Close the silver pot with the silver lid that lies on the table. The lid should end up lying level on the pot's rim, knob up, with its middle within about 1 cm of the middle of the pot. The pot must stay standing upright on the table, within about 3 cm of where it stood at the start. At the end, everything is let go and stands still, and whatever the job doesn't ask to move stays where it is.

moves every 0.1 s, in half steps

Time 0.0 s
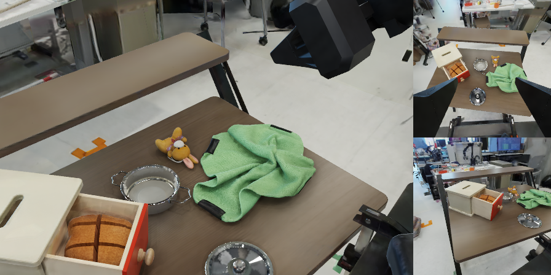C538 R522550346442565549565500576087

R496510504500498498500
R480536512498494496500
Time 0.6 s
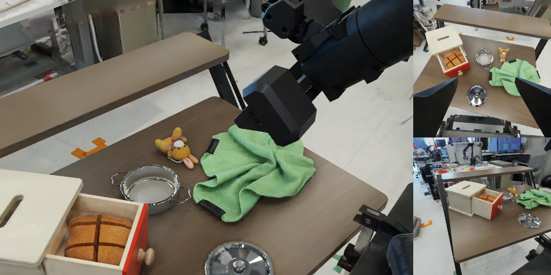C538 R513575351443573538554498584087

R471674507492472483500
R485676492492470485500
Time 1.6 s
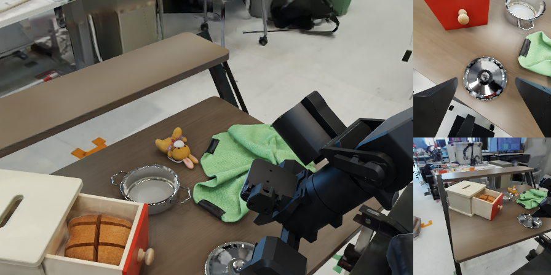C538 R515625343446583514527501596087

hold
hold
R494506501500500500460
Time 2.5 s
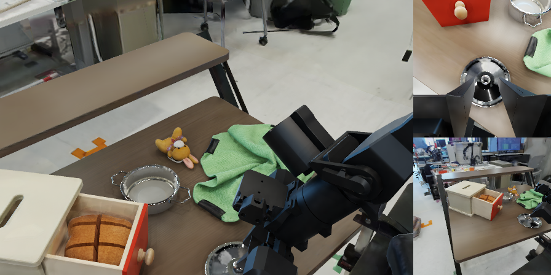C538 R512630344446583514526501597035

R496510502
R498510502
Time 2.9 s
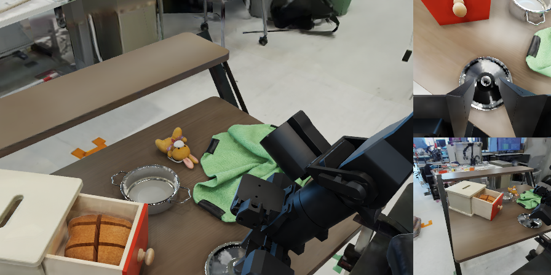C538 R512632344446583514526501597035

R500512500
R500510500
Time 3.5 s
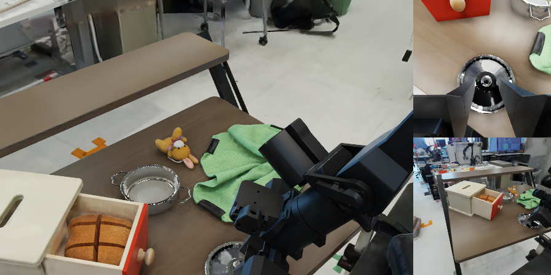C538 R512635344446583514526501597035

R500508500
R500510500
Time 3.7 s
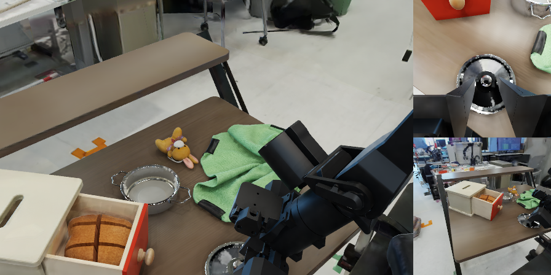C538 R511636344446583514526501597035

R500508502
R502510502
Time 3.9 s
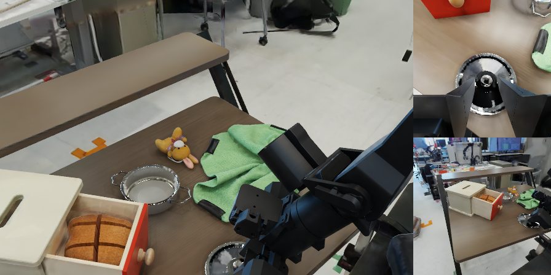C538 R511636344445583514526501597035

R500508500
R500504500
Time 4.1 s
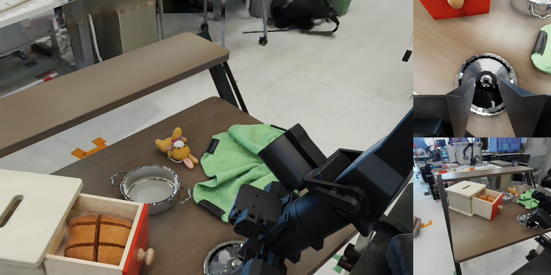C538 R511636344445582515526500597035

R502504498
R504504498
R502504498
R502504498
R502502498
R502502498
R502504498
R502502498500500498492
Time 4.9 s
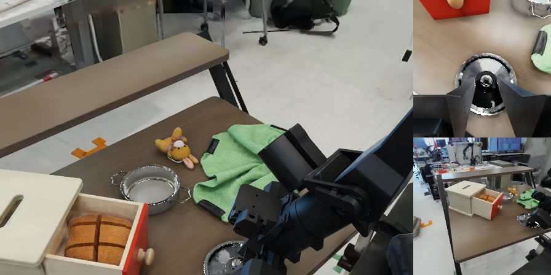C538 R511636344445582515526500597032

R502500498500500498492
R502502498498502500485
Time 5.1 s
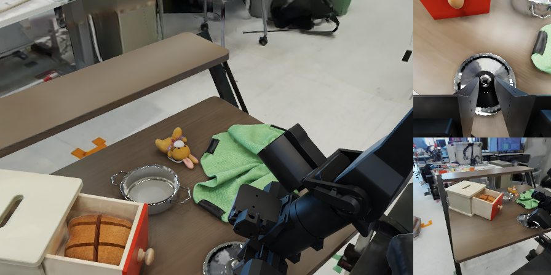C538 R511636344445582515526500597022

R502502498498502500486
R502502498500500500487
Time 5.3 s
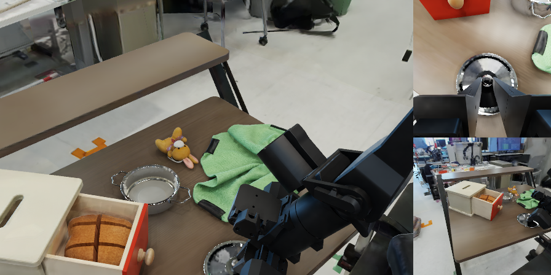C538 R511636344445582515526500597015

R502502500500500498490
R502502498500500498491
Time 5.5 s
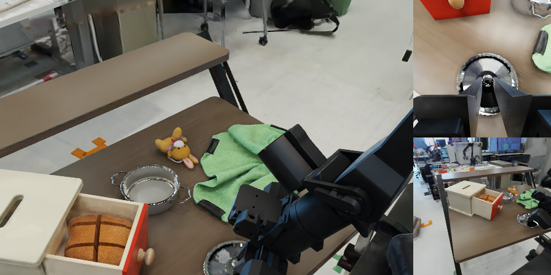C538 R511636344445582514526501597014

R502502500500500500495
R502502498500500500495
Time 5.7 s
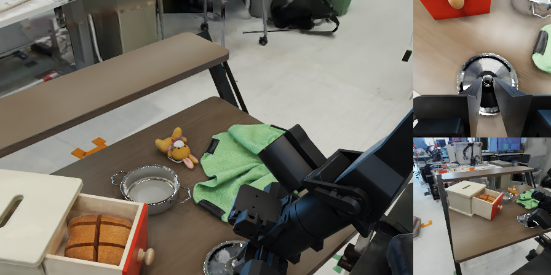C538 R511636344445582515526500597014

R497484508500498500495
R492468519500494498490
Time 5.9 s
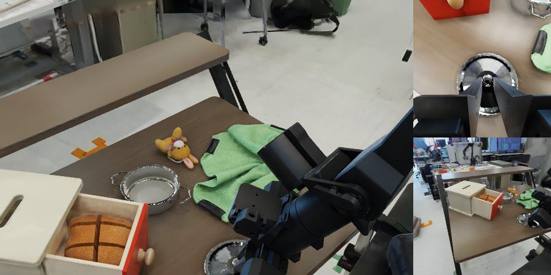C538 R511636345446583514526501597014

R477448544502490500490
R467438559502486502490
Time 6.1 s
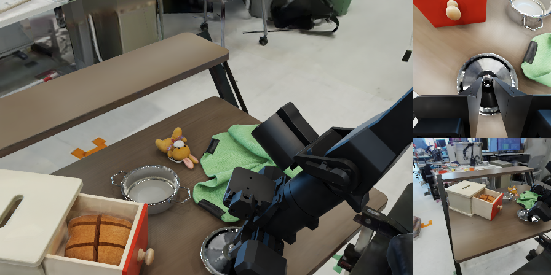C538 R509631349446583512522501598014

R462434568502486502490
R460434566502484500490
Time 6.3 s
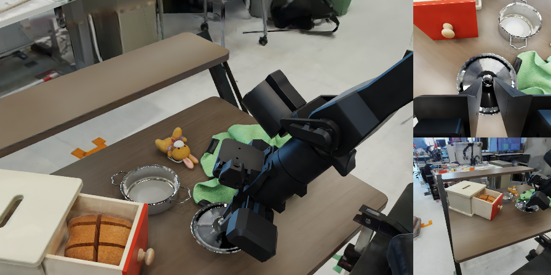C538 R505624356445583509517500599014

R466442552502488500490
R471450539502490502490
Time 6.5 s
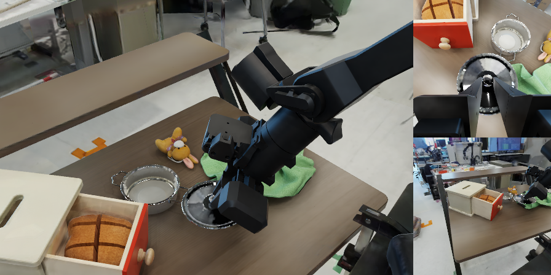C538 R502619361445583507513500599014

R484474518
R493488507
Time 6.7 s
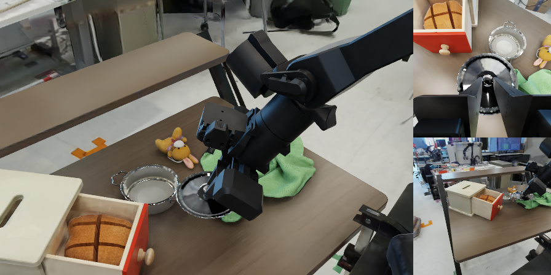C538 R501617362444583506511500599014

hold
R500496502
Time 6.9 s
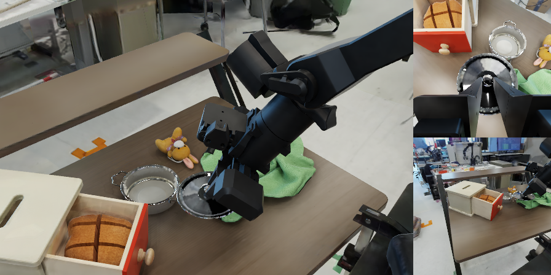C538 R501617362444583506511500599014

R500496502
R498496502
hold
R493498505
R478500519
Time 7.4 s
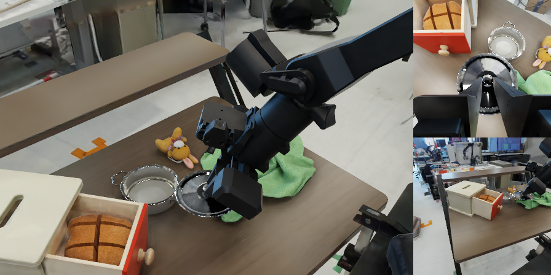C538 R500617364444582506511500599014

R457502537
R440508547
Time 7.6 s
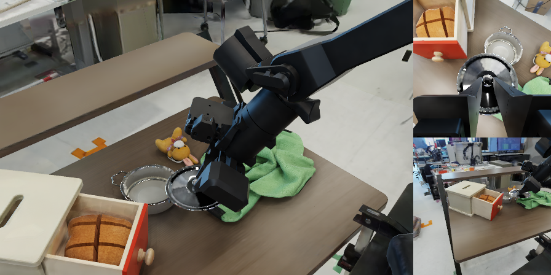C538 R495617367444582506511500599014

R431512554
R429518552
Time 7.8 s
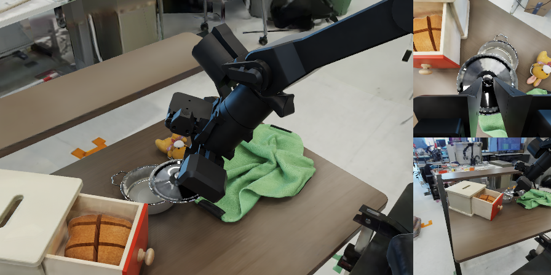C538 R488619373444582506511500599014

R432520548
R441520539
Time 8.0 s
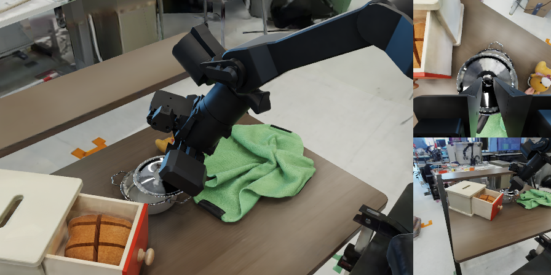C538 R481621377444582506511500599014

R456518529
R474514517
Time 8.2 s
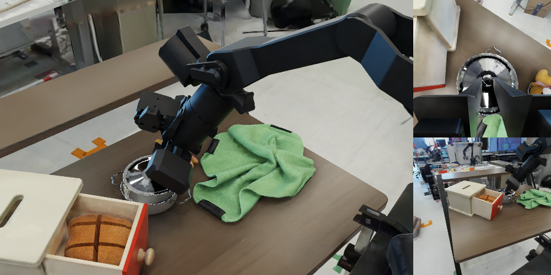C538 R477623379444583506511500599014

R489506507
R498502502
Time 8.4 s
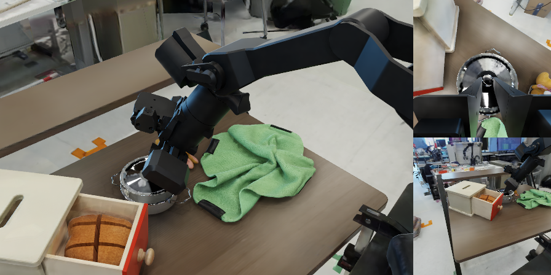C538 R477624380444583506511500599014

hold
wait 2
R502506502
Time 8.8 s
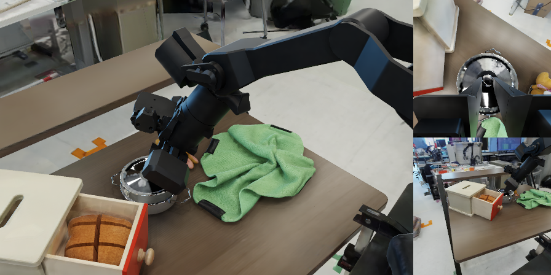C538 R477624380444583506511500599014

R500508504
R500510502
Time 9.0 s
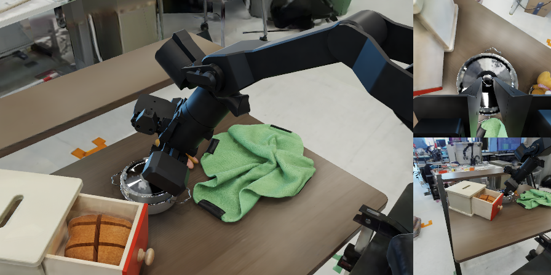C538 R477625380444583506511500599014

R500508502
R500510502
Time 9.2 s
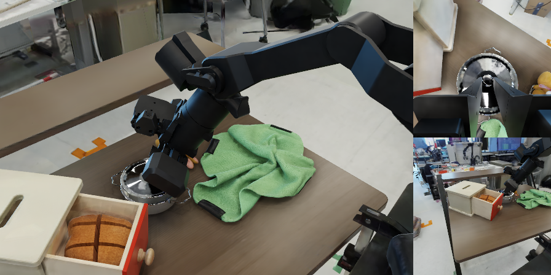C538 R476626380444583506511500599014

R498506500
R498506500
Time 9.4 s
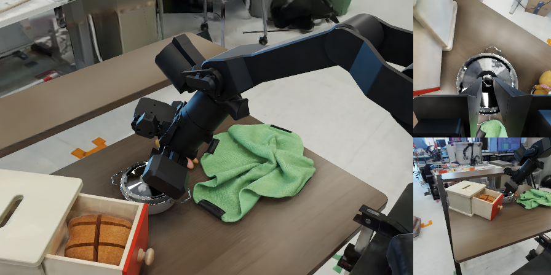C538 R476626380444583506511500599014

R500506502
R500508502
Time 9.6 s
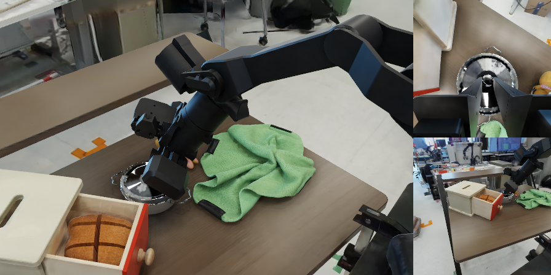C538 R476627380444583506511500599014

R500510500
R498510500
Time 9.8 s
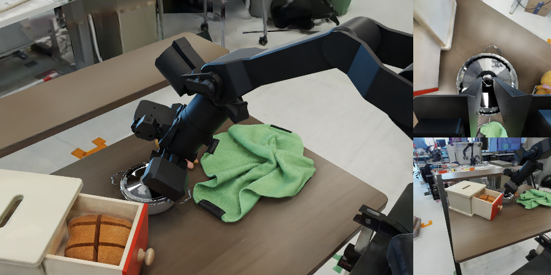C538 R476628381444583506511500599014

R500510502
R500506500
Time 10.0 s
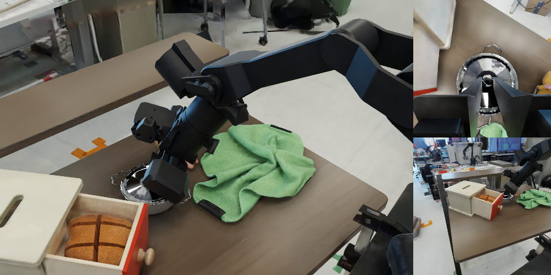C538 R476629381444583506511500599014

hold
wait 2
R502498500502500500529
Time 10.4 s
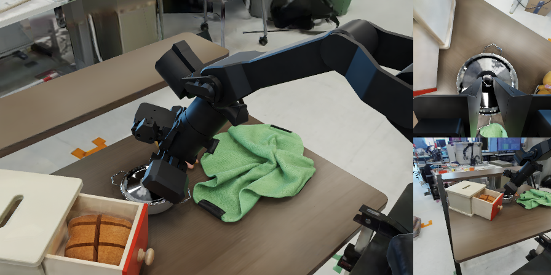C538 R476629381444583506511500599016

R502496500502500500529
R500496500500500500524
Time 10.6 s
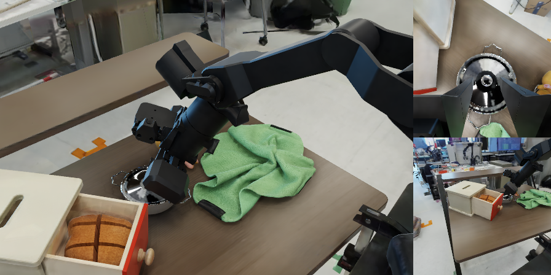C538 R476629381444583507511500599041

R498494500
R500492500
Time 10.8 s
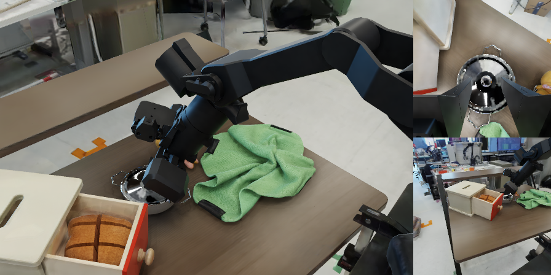C538 R476628381444583506511500599042

R500490500
R504470498
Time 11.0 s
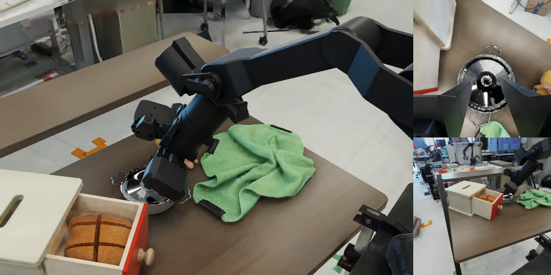C538 R476627381444583506511500599042

R510452499
R531434496
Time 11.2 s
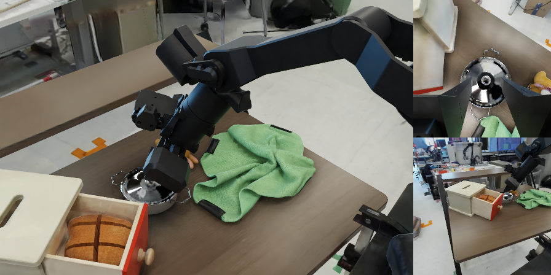C538 R478621380444583506511500599042

R549426494
R553436492
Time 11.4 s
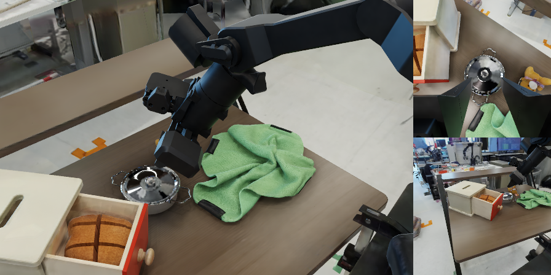C538 R483614380444583507512500599042

R547450492
R527476495
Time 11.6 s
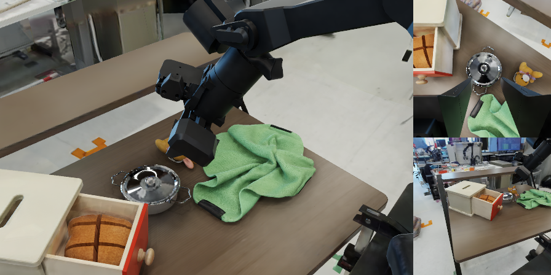C538 R487610380444583507512500599042

R508490497
hold
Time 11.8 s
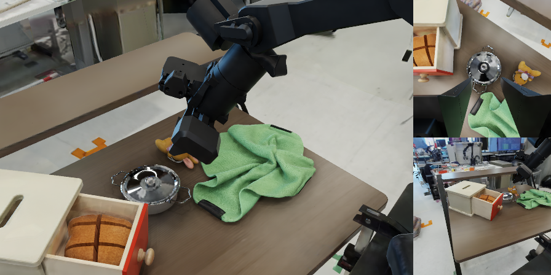C538 R488609379444583507511500599042

hold
hold
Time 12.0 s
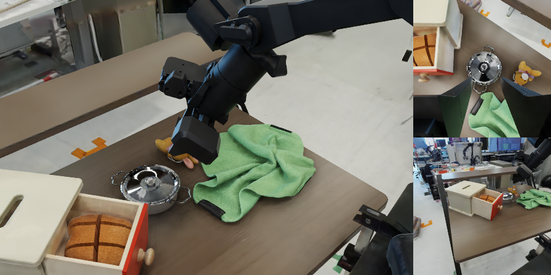C538 R488609379444583507511500599042

hold
hold
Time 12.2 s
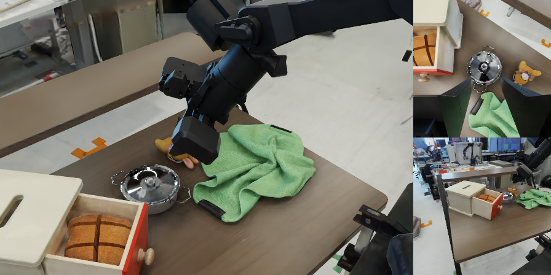C538 R488609379444583507511500599042

hold
hold
